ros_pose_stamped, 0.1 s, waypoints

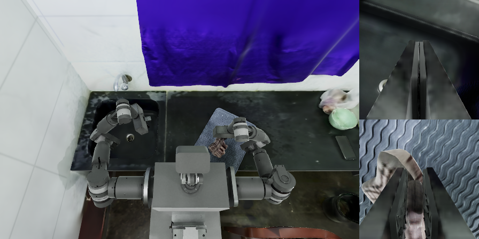R 317 -219 109, 12 5 -99, -3 -100 -5, 8. L 381 241 134, 7 -23 -97, -95 -31 1, 0. Camera -122 36 1208, 46 1 -89, 0 -100 -1
right_pose: {position: {x: 0.3175, y: -0.2188, z: 0.1085}, orientation: {x: -0.998, y: 0.015, z: -0.060, w: 0.025}}
right_gripper: {position: 0.0084}
left_pose: {position: {x: 0.3806, y: 0.2415, z: 0.1342}, orientation: {x: 0.805, y: -0.581, z: 0.095, w: 0.074}}
left_gripper: {position: 0.0000}

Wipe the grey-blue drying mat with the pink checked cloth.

right_pose: {position: {x: 0.3195, y: -0.2189, z: 0.1119}, orientation: {x: -0.998, y: 0.015, z: -0.061, w: 0.028}}
right_gripper: {position: 0.0000}
left_pose: {position: {x: 0.3810, y: 0.2417, z: 0.1346}, orientation: {x: 0.809, y: -0.576, z: 0.095, w: 0.072}}
